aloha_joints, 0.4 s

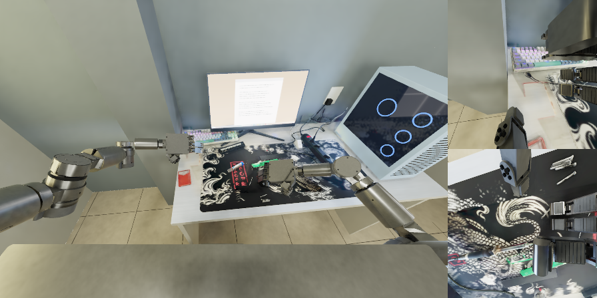R joints -78 75 -116 97 66 -58 107, 439 -257 30, -1 -28 -96, -71 -67 20, 58, tips -61 -58 142, -72 -121 139, -51 -145 140, -5 -90 65. L joints -139 -87 -157 2 -21 -75 -12, 613 196 75, 38 22 -90, 57 -82 4, 89, tips -60 65 141, -78 163 130, -56 190 129, -11 105 33. Torso joints 28. Base. Camera 57 -1 686, 69 -1 -72, 0 -100 1
[-2.425, -1.515, -2.747, 0.040, -0.366, -1.303, -0.208, 0.69, -0.060, 0.065, 0.141, -0.078, 0.163, 0.130, -0.056, 0.190, 0.129, -0.011, 0.105, 0.033, -1.361, 1.305, -2.029, 1.691, 1.159, -1.009, 1.872, 0.47, -0.061, -0.058, 0.142, -0.072, -0.121, 0.139, -0.051, -0.145, 0.140, -0.005, -0.090, 0.065, 0.028, 0.000, 0.000, 0.000]

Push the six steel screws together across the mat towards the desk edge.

[-2.425, -1.515, -2.747, 0.040, -0.366, -1.303, -0.208, 0.70, -0.060, 0.065, 0.140, -0.078, 0.163, 0.130, -0.056, 0.190, 0.129, -0.011, 0.105, 0.032, -1.481, 1.332, -2.068, 1.868, 0.898, -0.931, 2.111, 0.49, -0.060, -0.058, 0.142, -0.073, -0.122, 0.140, -0.051, -0.145, 0.140, -0.005, -0.090, 0.065, 0.028, 0.000, 0.000, 0.000]
